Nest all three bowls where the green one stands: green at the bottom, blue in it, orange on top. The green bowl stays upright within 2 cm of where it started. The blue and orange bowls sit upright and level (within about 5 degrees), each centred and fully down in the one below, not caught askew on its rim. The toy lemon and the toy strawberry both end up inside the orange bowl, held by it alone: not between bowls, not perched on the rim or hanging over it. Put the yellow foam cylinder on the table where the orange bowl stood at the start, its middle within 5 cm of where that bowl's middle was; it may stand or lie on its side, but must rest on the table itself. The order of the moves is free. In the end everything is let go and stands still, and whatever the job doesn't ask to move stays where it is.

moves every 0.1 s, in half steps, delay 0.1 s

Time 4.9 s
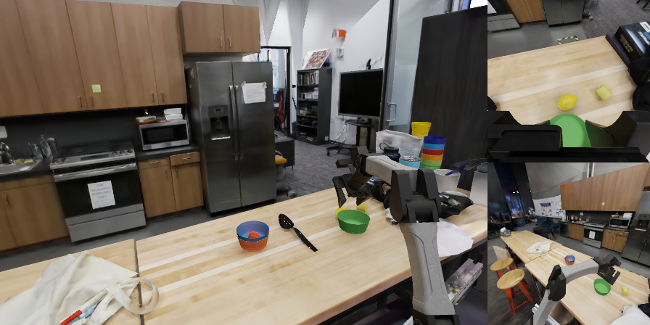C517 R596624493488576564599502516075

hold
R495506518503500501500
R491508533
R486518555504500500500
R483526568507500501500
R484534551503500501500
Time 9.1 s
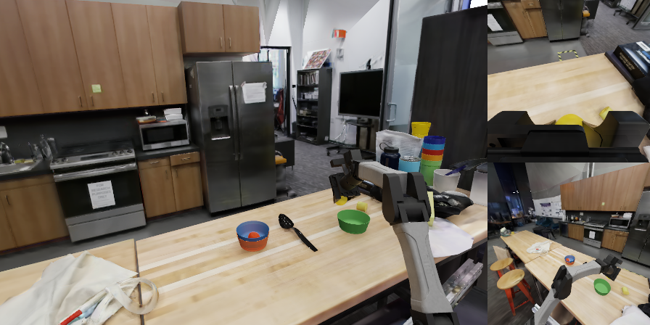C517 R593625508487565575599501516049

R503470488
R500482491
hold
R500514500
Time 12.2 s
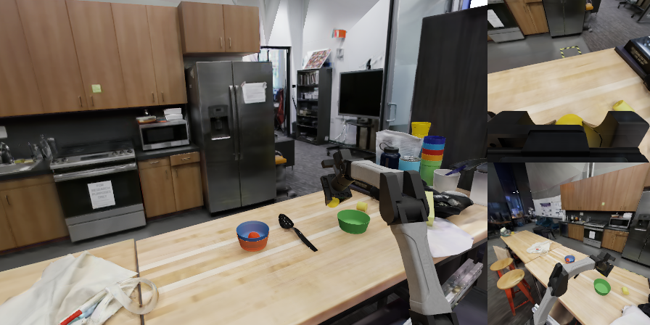C517 R581626499488571570599502514048

R447468419490518498490
R442480419490518498490
R447490421488518499490
R453504423488520497490
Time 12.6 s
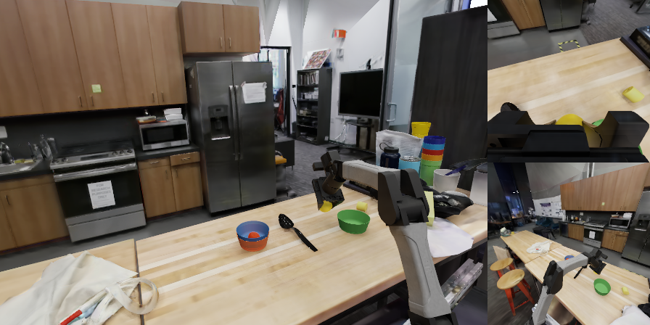C517 R569626490492575566600502510048

R459510426488520499490
R476520440493518499490
R490522454497514499490
R502516475503512501490
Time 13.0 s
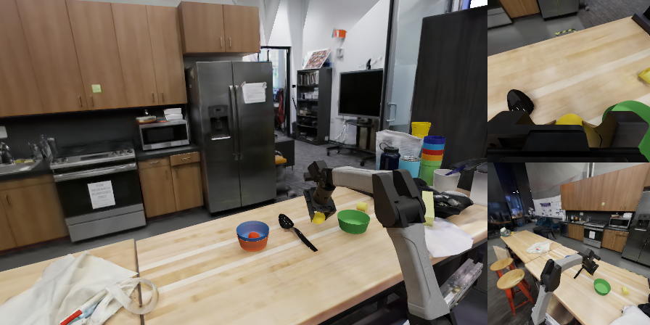C517 R563636480497581558600500505048

R505504496512508501490
R500486509517506503490
R499492507514504502490
R499490503510504502490
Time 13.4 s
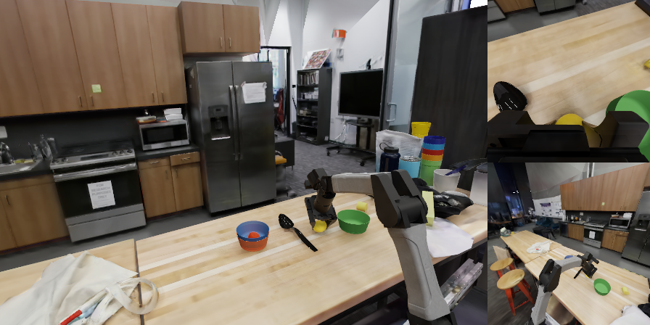C517 R564640480499580560600500503048

R499490498507504501490
R499490494
R500490491
R500490491503504501525
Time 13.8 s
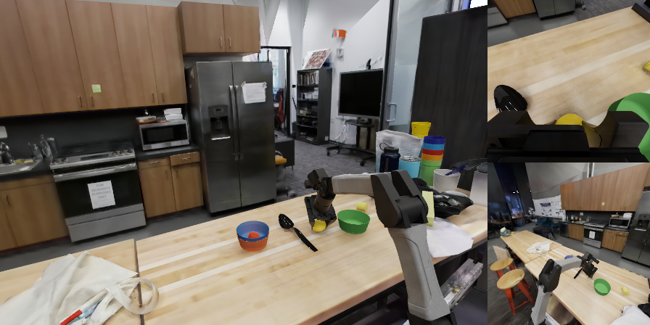C517 R564640481499579562600500502048

R499490489503502501525
R499490489501502502524
R497484495503502501505
R496480500
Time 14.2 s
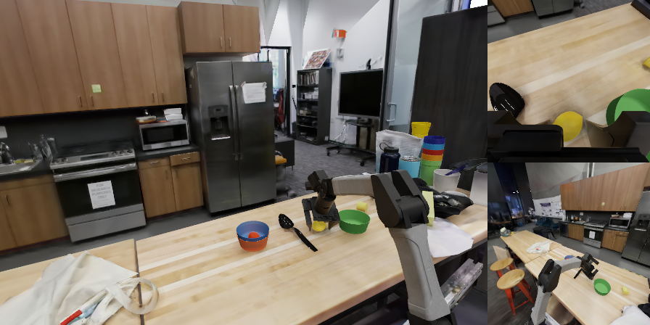C517 R564641480500579561600500501073

R498482501
R500482500
R502470499
R503460496
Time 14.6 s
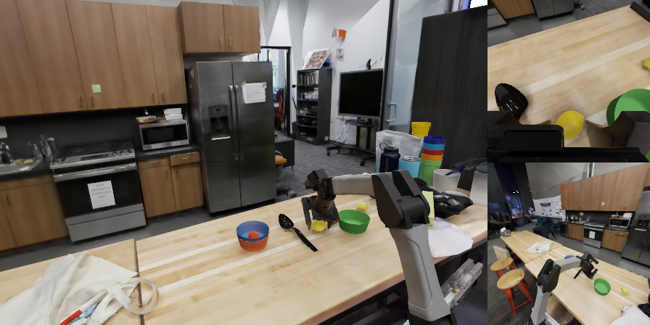C517 R563639480499578562600501501073

R499438489
R494416483
R474416468504498505460
R454428453508498507460
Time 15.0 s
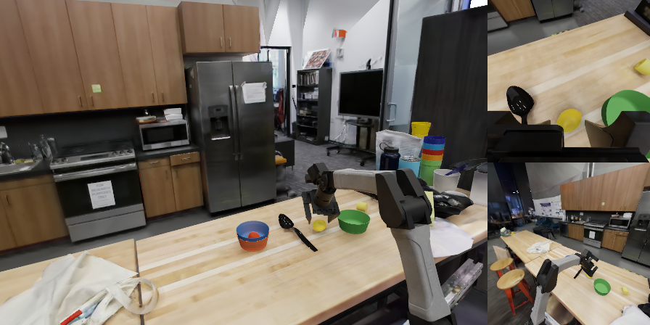C517 R562629479499577564600502501058

R462460456503498505472
R454490453500500504494
R453514451498502505509
R443522445498502505500
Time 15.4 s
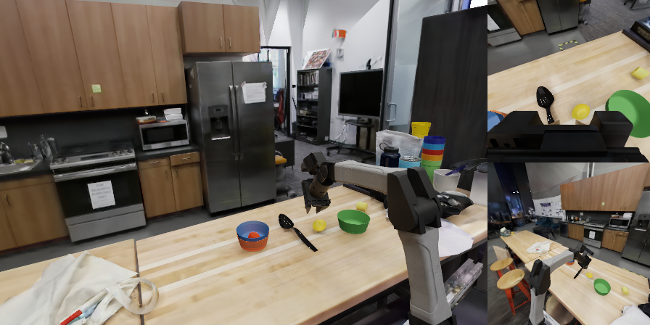C517 R554620472494573568600506503029

R452512463501502506500
R447492472510502511500
R446484474515504513500
R438484467516504515500
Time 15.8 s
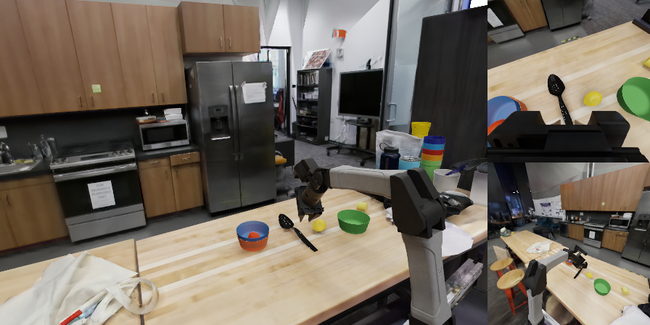C517 R545621463491573568600508504029

R443486478512502512500
R441488482513502514500
R442490481515506513500
R435490471515506513500
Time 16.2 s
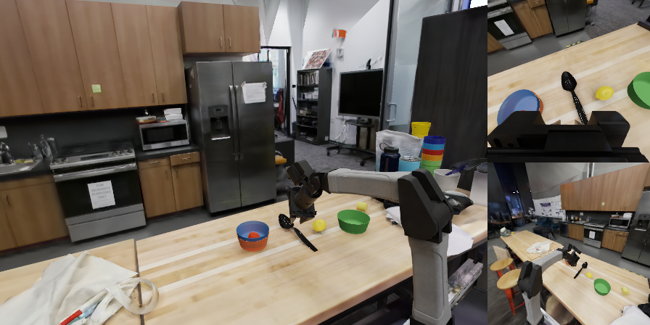C517 R536619457487568572599513505029

R442490476512502512500
R445486482512504512500
R457488489512506512500
R460492490511506510500
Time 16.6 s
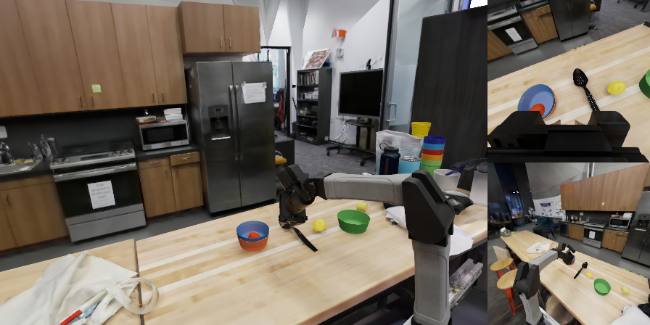C517 R526617451483564575598518507029

R460494486509504509500
R464494490509502509500
R474496497508504507500
R480496500507504506500
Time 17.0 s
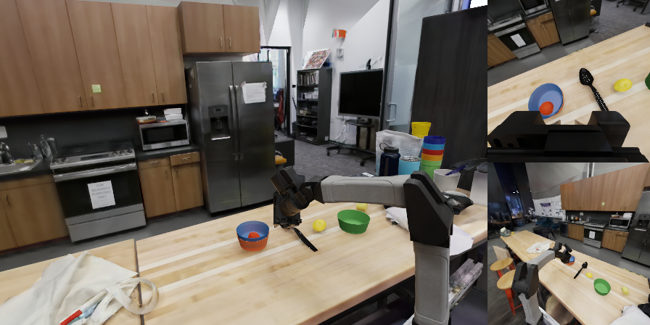C517 R521616447481561577598520508029

R482496500505502506500
R480498500505502506500
R479498499505502506500
R479500497504502505500
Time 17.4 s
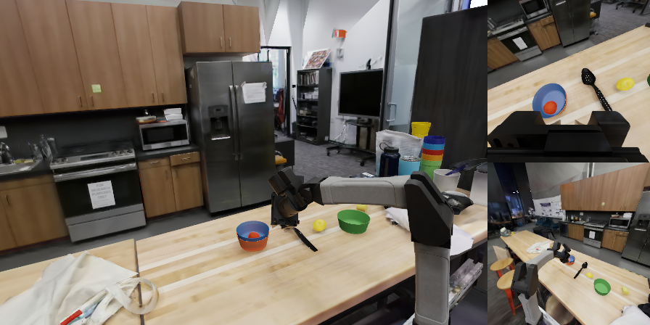C517 R518615446481559579597522507029

R481500498
R488502503
R493502508
R493502510
